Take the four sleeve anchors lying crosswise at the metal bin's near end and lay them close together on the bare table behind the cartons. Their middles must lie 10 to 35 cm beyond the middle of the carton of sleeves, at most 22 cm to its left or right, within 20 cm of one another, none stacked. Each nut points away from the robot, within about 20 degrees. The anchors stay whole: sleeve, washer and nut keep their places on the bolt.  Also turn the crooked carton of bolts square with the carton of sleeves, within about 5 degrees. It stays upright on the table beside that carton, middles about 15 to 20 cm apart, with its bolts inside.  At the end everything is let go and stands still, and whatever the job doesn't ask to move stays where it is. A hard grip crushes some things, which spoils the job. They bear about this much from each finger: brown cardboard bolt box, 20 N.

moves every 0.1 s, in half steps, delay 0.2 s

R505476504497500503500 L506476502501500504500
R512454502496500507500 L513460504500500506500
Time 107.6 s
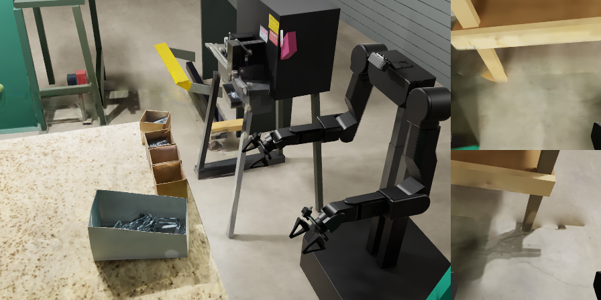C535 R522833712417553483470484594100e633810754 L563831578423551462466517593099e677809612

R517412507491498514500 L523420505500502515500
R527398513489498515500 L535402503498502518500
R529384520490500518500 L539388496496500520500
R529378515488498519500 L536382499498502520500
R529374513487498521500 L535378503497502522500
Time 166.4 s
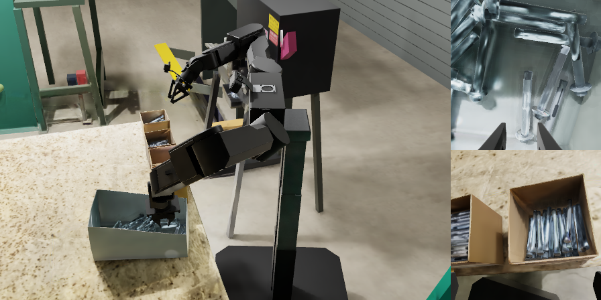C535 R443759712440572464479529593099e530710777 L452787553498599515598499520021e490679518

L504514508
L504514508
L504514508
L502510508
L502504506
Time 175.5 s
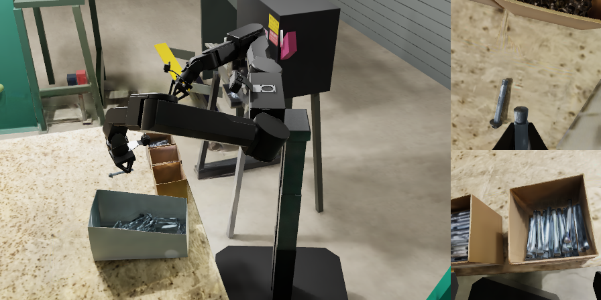C535 R443759712440572464479529593099e530710777 L414771606512598516543510410008e456678562

L469560533500512502492
L469566531502514502492
L471576535502514500492
L483556522498508500492
L486552516498506502492
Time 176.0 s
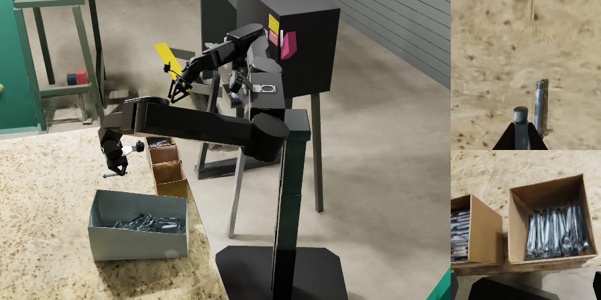C535 R443759712440572464479529593099e530710777 L407784615514597518530514405008e449687571

L486554514500506502492
L486556514498506502492
L494560512498506500492
L494544512
L492532508
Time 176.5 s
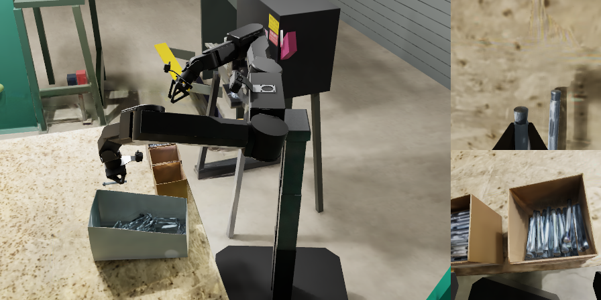C535 R443759712440572464479529593099e530710777 L406795617515597519526515404008e445695575

L492528508
L496530508
L498530508
L498530508
L496528508e495514526
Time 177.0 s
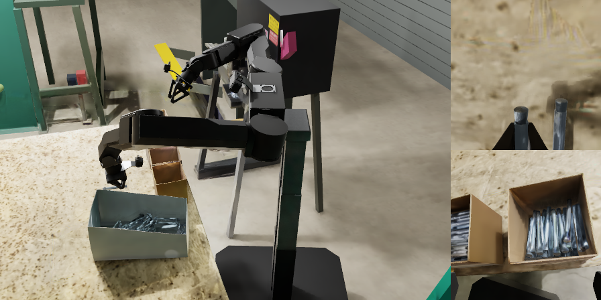C535 R443759712440572464479529593099e530710777 L405799617514597519526515405008e444699576

L496528508e495514528
L498520508
L498510512
L500510512
L500510512
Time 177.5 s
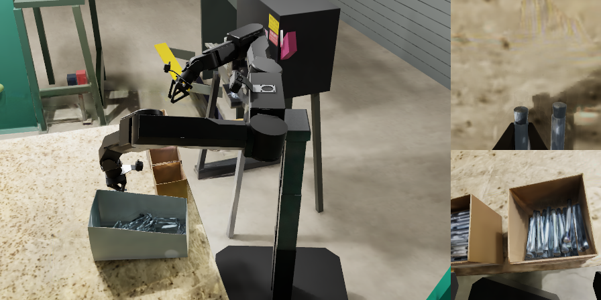C535 R443759712440572464479529593099e530710777 L405802616513598517525514404008e444700578

L500510512
L500510512
L502510508
L500508504
L498504502
hold
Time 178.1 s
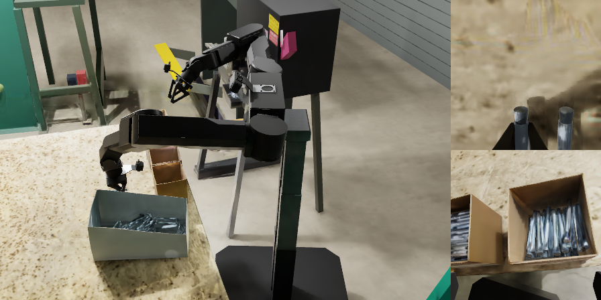C535 R443759712440572464479529593099e530710777 L405803618513598517524514404008e443701579

hold
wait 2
L500500500500502500514
L500500500500500500512
L500500498498500500510
hold
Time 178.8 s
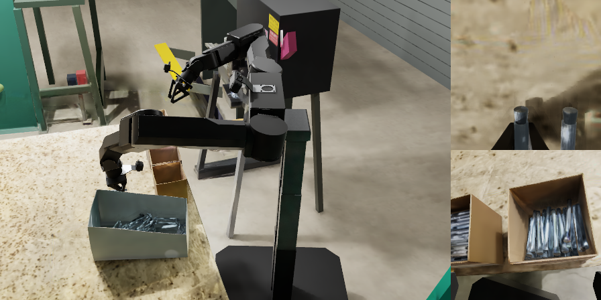C535 R443759712440572464479529593099e530710777 L404803618513598518524514404019e443701580

hold
hold
L496476494
L494450490
L497418480498496502500
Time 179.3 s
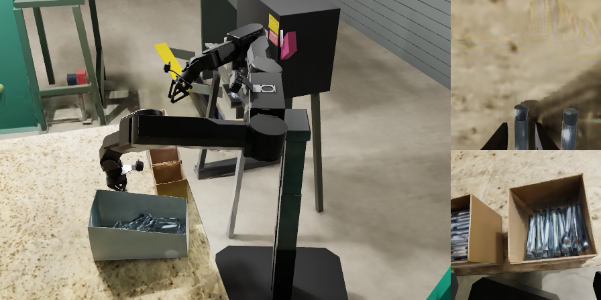C535 R443759712440572464479529593099e530710777 L405803618515597517524513404019e444699579

L497384472498494504500
L519378461500490500500
L537392451498484498500
L555414445498480498500
L560426442498478498500
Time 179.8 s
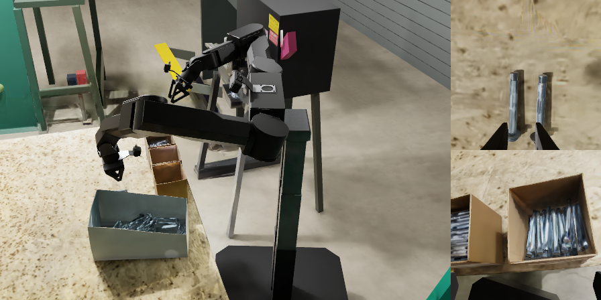C535 R443759712440572464479529593099e530710777 L407781611513598514532509406019e450685573

L561446444502474498500
L557460448504470500500
L541476465504482498500
L541482465504484500500
L547486457502474502500
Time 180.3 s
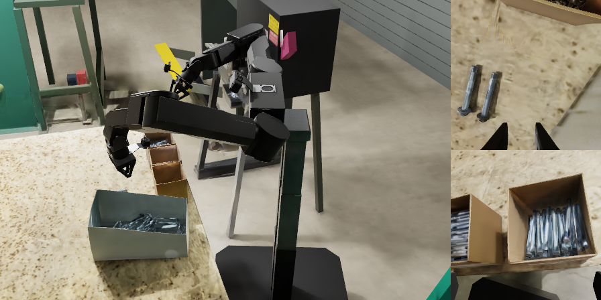C535 R443759712440572464479529593099e530710777 L418770597511598514554506416019e460675557

L547484455504478500500
L545486453504480500500
L555494451502474498500
L551496449502478498500
L551496449502478500500
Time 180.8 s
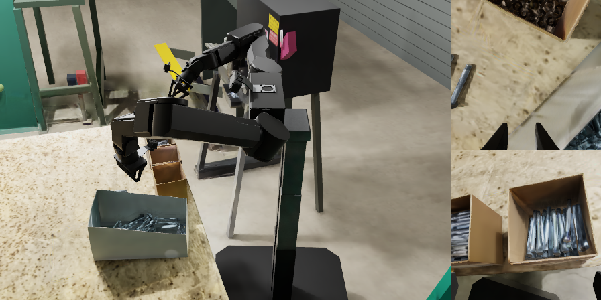C535 R443759712440572464479529593099e530710777 L427768587506598517572508431019e468673545

L557494448502472500500
L553494451502478500500
L553496453504478498500
L557498452504474498500
L551496455502478500500
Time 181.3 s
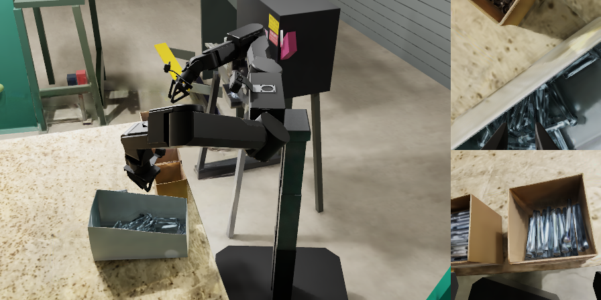C535 R443759712440572464479529593099e530710777 L437768575502599517585507448019e479671532

L553498459504474498500
L557500455504468498500
L543502467504480500500
L545510473502486488500
L551518463497484476500
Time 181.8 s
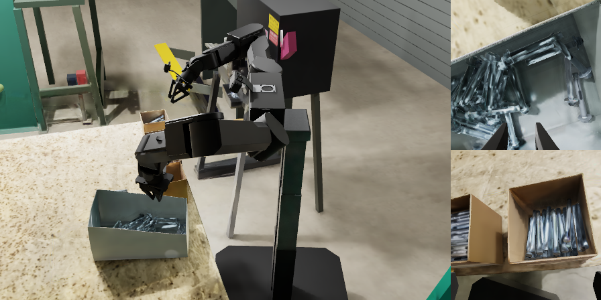C535 R443759712440572464479529593099e530710777 L447768562498599516595507470019e491671523

L537512467498486482500
L517530478500490488500
L512550482500490486500
L514558482498490482500
L516564488498494484500
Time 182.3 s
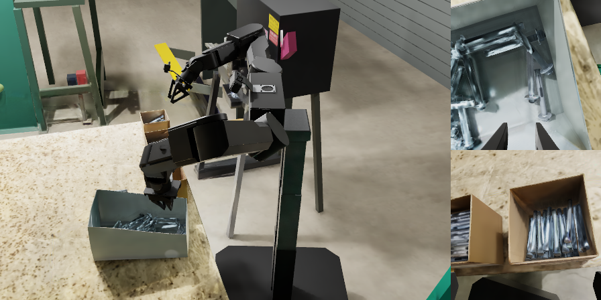C535 R443759712440572464479529593099e530710777 L455774556512598514597492478019e491672522

L502554496498498492500
L504548500498500492500
L500540500498502494500
L496528502
L496522502
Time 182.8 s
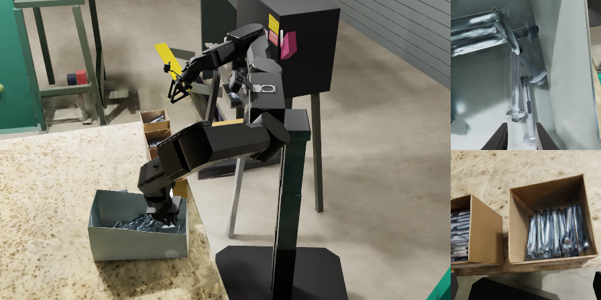C535 R443759712440572464479529593099e530710777 L459788554522597513596480483019e482679524

L498518502
L500518502
L500516502
L502514502
L500514502
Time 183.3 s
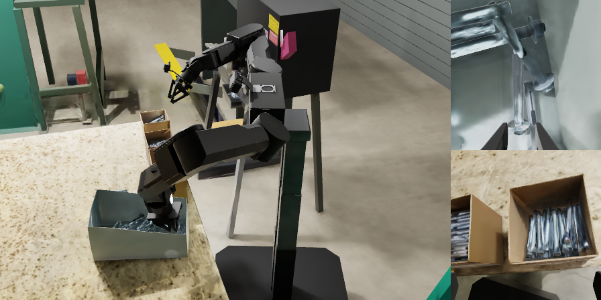C535 R443759712440572464479529593099e530710777 L459793554523597513596480482019e478682524

L502514502
L502510502
L500504502
hold
hold
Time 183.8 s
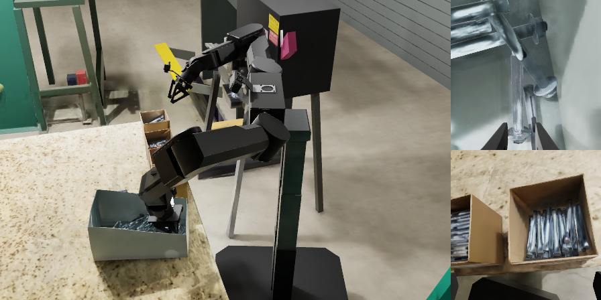C535 R443759712440572464479529593099e530710777 L459795554523597512596480482019e477684524

L498506502
L496512502
L498516500
L496516498
L496514500
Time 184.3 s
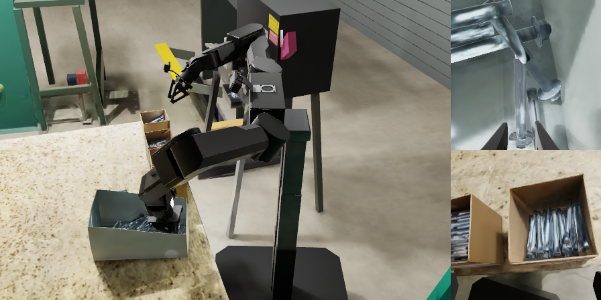C535 R443759712440572464479529593099e530710777 L459797555522597513596480482019e476685524

L496514500
L498514500
L498512500
L498510500
L496508500
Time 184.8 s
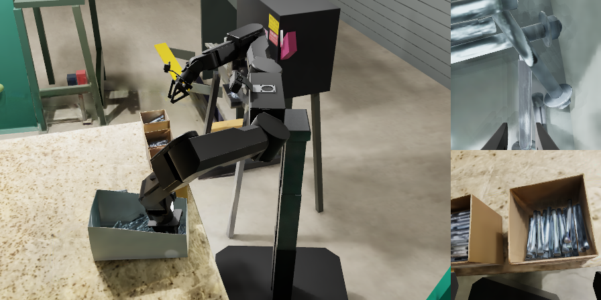C535 R443759712440572464479529593099e530710777 L459800554522597513596480482019e475688524

L496504500
L496502500
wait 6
L498502500
L496504502
L496506502
L496508500
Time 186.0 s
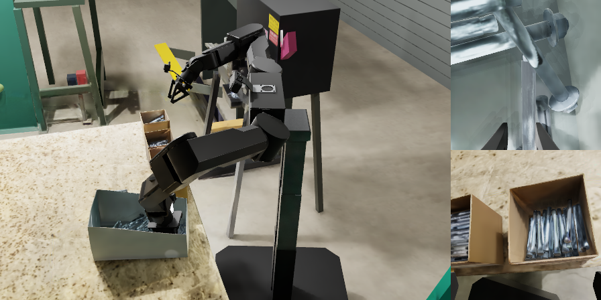C535 R443759712440572464479529593099e530710777 L458801554522597513596480482019e474689525

L498506500
L498506500
L498504500500500500492
L498504500500500500492
L500504498500500500484
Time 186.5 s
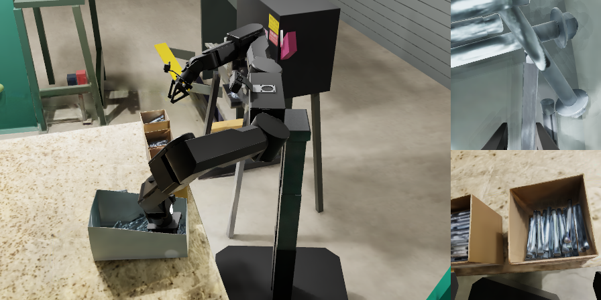C535 R443759712440572464479529593099e530710777 L457803555522597513596480482016e473690525

L500504500500500500489
L494500494500500498493
L488496490500500498492
L484476490498500502492
L488456498
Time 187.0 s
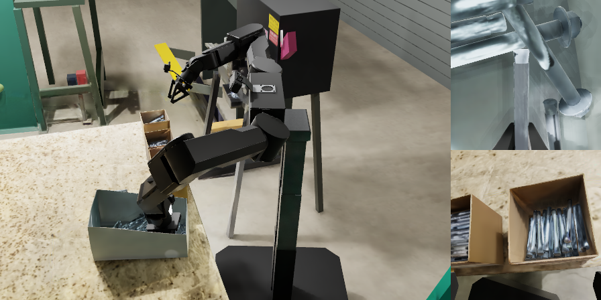C535 R443759712440572464479529593099e530710777 L456803554523596514596480482008e473688526

L488428504
L484408508
L486414508
L492424508
L500458504
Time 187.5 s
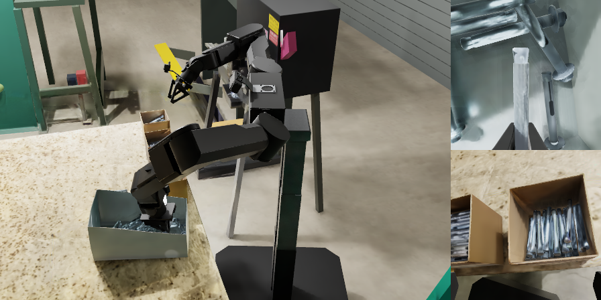C535 R443759712440572464479529593099e530710777 L453788554522597512596481481008e477681527

L502484502
L508496502
L508498502
L508498504
L508498504
L506496504
L504496502
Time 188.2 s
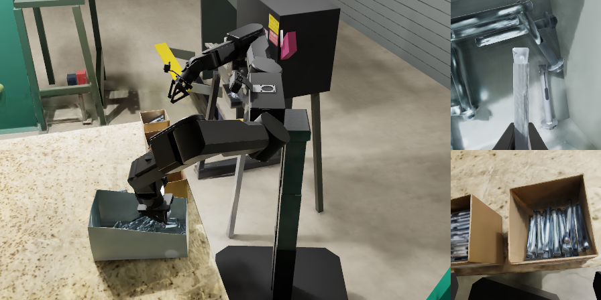C535 R443759712440572464479529593099e530710777 L452783554522597512596480482008e479676528

L502496502
hold
hold
hold
hold
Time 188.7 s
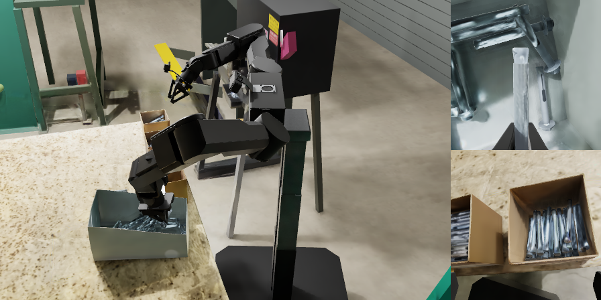C535 R443759712440572464479529593099e530710777 L453782554522597512596481481008e481675528

L492486508502502506492
L484472516504506514492
L473452529507510526492
L467442539509512532492
L463446545509518532492
L459456551509522528492
L455474557506526514492
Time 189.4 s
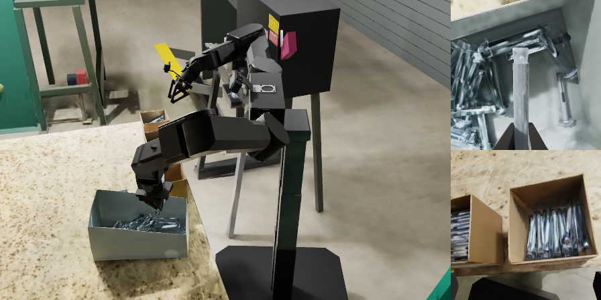C535 R443759712440572464479529593099e530710777 L446772561504599516596500473008e485670528

L451484555500530506492
L451492547496526502492
L447502543498522502492
L439504546498524502492
L441504550498522502492
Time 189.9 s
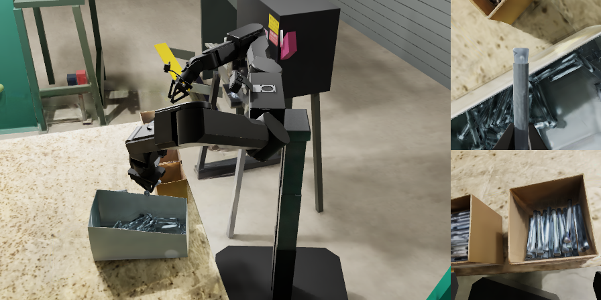C535 R443759712440572464479529593099e530710777 L437766575502598519587508451008e480668535

L439504552498522504492
L439502552500524504492
L441506552500524502492
L441504554500524502492
L439504556500524502492
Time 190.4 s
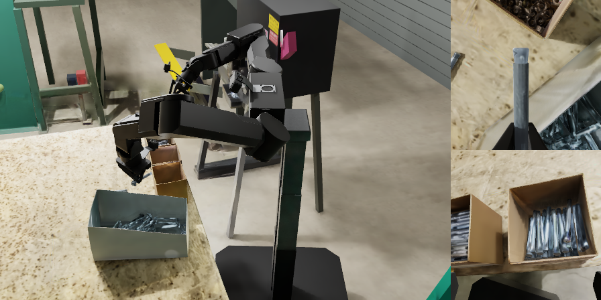C535 R443759712440572464479529593099e530710777 L426766588507598518574508433008e468670547

L441504554498522504492
L443508555498522504492
L441510558500524502492
L447512553502522502492
L447520549500522502492
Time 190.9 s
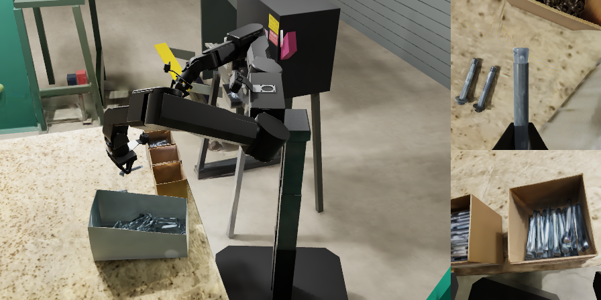C535 R443759712440572464479529593099e530710777 L415766601511598516556507417009e459673562

L445528547500526502492
L453528541500520502492e467540547
L459540533498512502492e469548537
L457546541504512502492
L455552547504514502492
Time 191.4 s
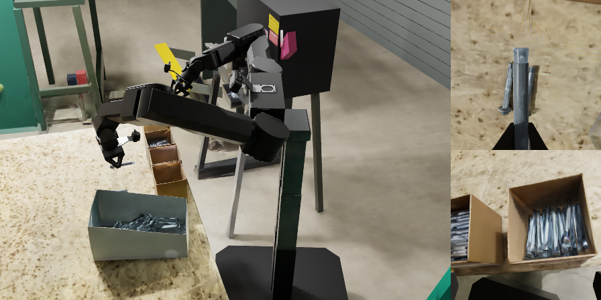C535 R443759712440572464479529593099e530710777 L405771611513598514538508408009e452680576

L461558541504512502492
L461564531502508504492
L463572525502506502492
L476550517
L482550506498502502492
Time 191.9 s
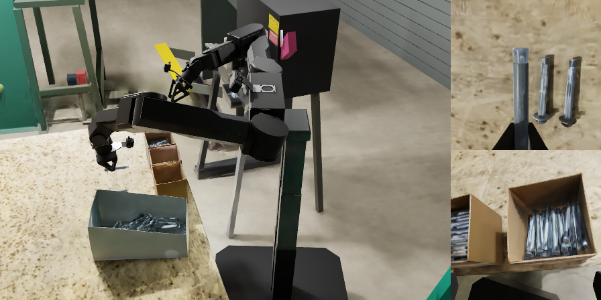C535 R443759712440572464479529593099e530710777 L397784622514597517527513405009e446691584

L482550503
L482552505500502504492
L490558504
L492544500
L490532498
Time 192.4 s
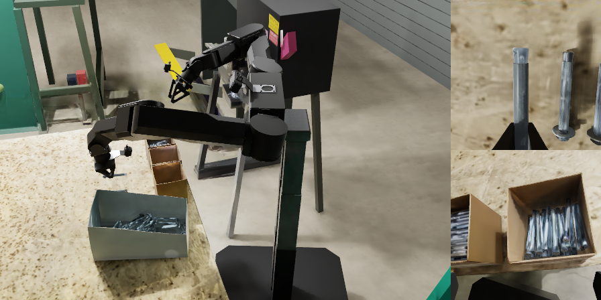C535 R443759712440572464479529593099e530710777 L395794625514597518525514404009e443700588

L490526498
L494528496
L496530498
L496530498
L496528498
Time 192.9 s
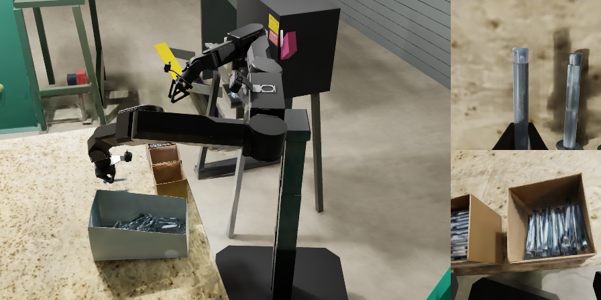C535 R443759712440572464479529593099e530710777 L394798625514597518525515404009e442704590

L496526496
L496520496
L494514496
L496512498
L496512498
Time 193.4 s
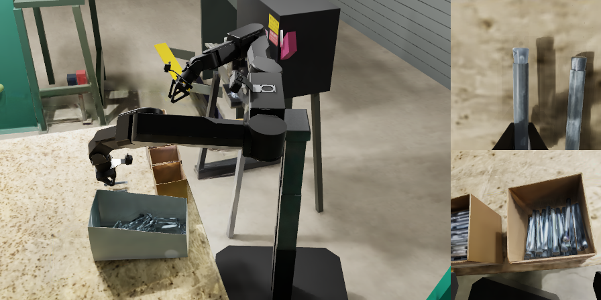C535 R443759712440572464479529593099e530710777 L394801625514597518525514404009e442706590

L496512498
L496512498
L498510500
L498506498
hold
hold
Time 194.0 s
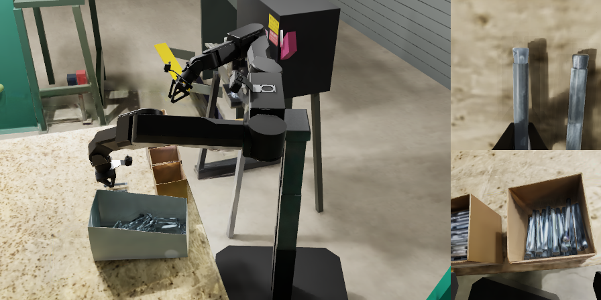C535 R443759712440572464479529593099e530710777 L394802625513598517525514404009e442707590

hold
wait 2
L502502500500502500516
L502502500500500500516
L502500500500500498513
hold
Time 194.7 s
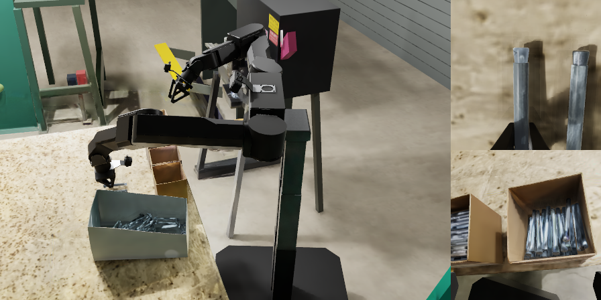C535 R443759712440572464479529593099e530710777 L393802625513598517524514404022e442707590

hold
hold
hold
L498478496
L494454492
L497420480498496504500
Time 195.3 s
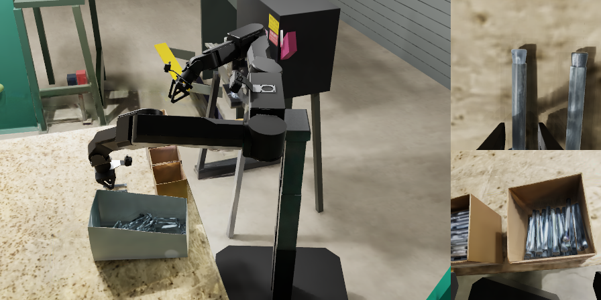C535 R443759712440572464479529593099e530710777 L394802625514597517524514404023e442704590

L495388470496492512500
L517376458494486514500
L539388451494482514500
L563412448494482510500
L570426446494480510500
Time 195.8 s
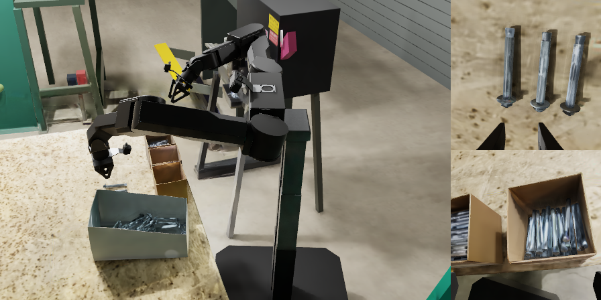C535 R443759712440572464479529593099e530710777 L394781616502600510534508406023e447690582

L568446446498478504500
L563456452504474498500
L541472467504482498500
L539478465504482500500e528492433
L549478457506474502500e534490423
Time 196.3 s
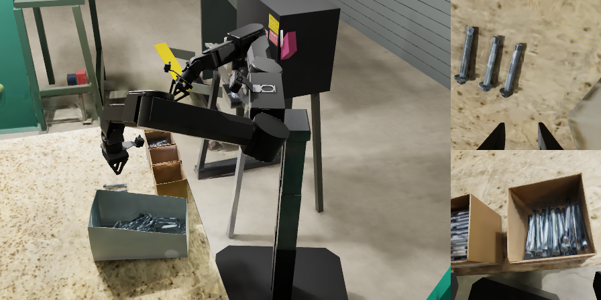C535 R443759712440572464479529593099e530710777 L407771602497600504553505415023e455678564

L543480457506480502500
L543480451502480500500
L553488451502476498500
L549492445502478500500
L553492445504476500500
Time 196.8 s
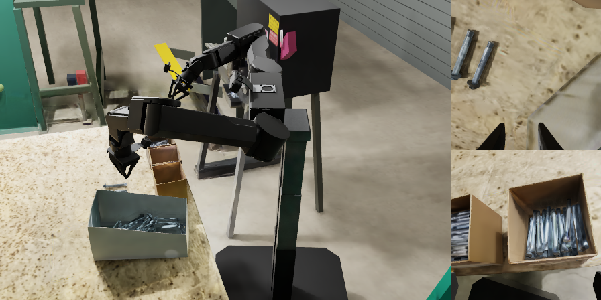C535 R443759712440572464479529593099e530710777 L417768593495600504570507429023e462676551

L557492446504474500500
L553492447502478500500
L555494448502478498500
L559494450502474498500
L555494453504478500500
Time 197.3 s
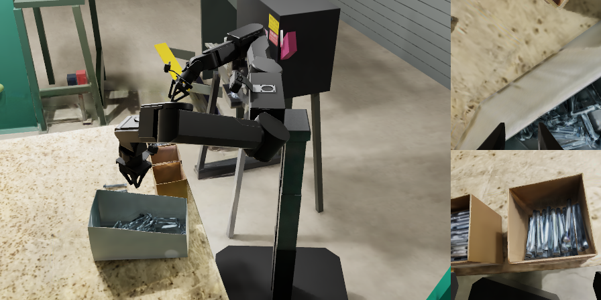C535 R443759712440572464479529593099e530710777 L427768580493600503584507446023e472673539

L555494453504478500500
L559496450504474498500
L555496455504478498500
L555496457506474500500
L559498454506472500500
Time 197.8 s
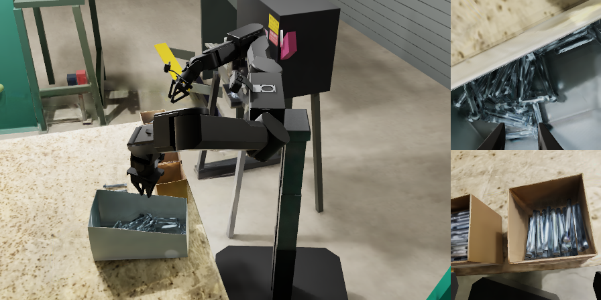C535 R443759712440572464479529593099e530710777 L438768566493600500594507466023e483671529

L551496465506478500500
L551502469504480492500
L555504461504478484500
L537504471504484490500
L529512475504484486500
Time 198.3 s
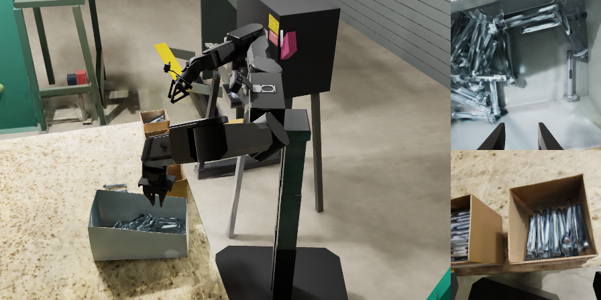C535 R443759712440572464479529593099e530710777 L450769555498600498599501486023e493672521

L535518473503480476500
L525542469499482474500
L513560476499486474500
L514556486499492478500
L508550492500494484500
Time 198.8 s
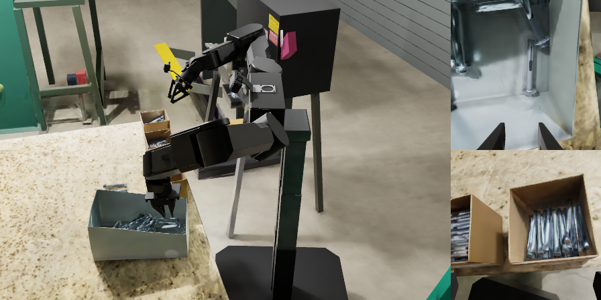C535 R442759712440572464479529593099e530710777 L457776548517599499599483499023e492674520

L500546500502496488500
L500548500502498488500
L498538502502500492500
L492524502
L494520504
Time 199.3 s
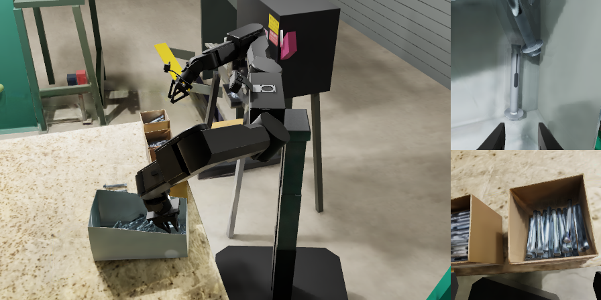C535 R443759712440572464479529593099e530710777 L460788547530595501595470502023e481681523

L496516504
L498514504
L498514504
L498514504
L500514504
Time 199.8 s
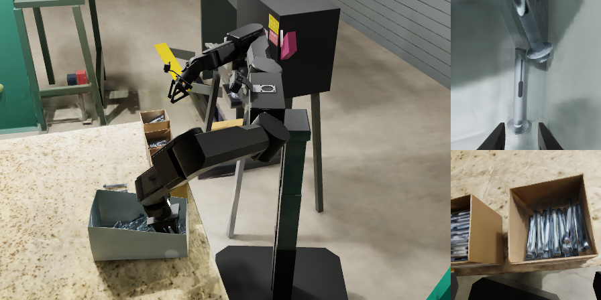C535 R443759712440572464479529593099e530710777 L460793547530595500595470502023e478684523

L498512502
L498506504
L498502504
L496500502
L496500502
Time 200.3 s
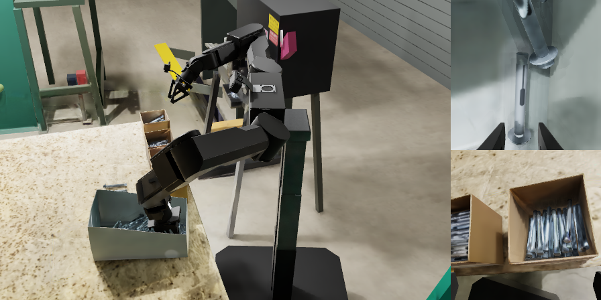C535 R443759712440572464479529593099e530710777 L460795547531595500595469501023e477686523

L496500504
L496500502
hold
hold
hold
hold
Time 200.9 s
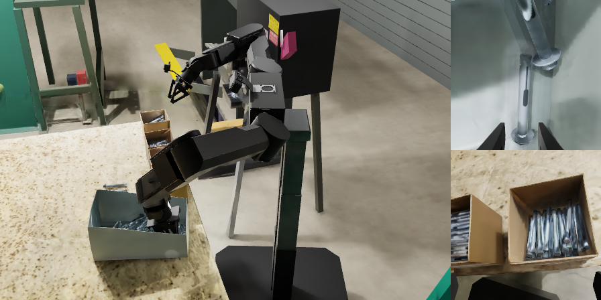C535 R443759712440572464479529593099e530710777 L460795548530596500595470501023e476686523

hold
L504508500
L506514502
L508518502
L510518504
L510518504
L510516504
L508510504
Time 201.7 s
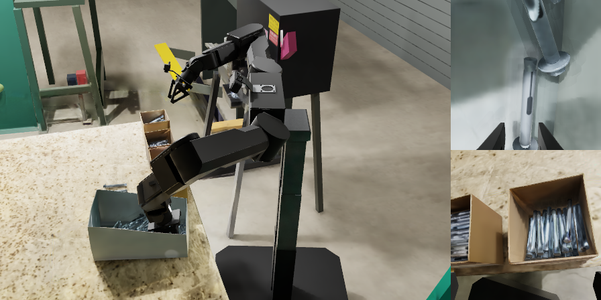C535 R443759712440572464479529593099e530710777 L460799547529596500596471502023e476689523

L506508504
L504512504
L506514504
L506512502
L502504502
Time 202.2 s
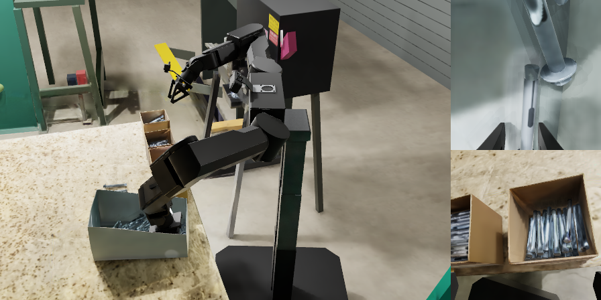C535 R443759712440572464479529593099e530710777 L461802548530595500595470501023e475690523

hold
hold
hold
L500502502500500498489
L500504502500500500489
L498506502500500500482
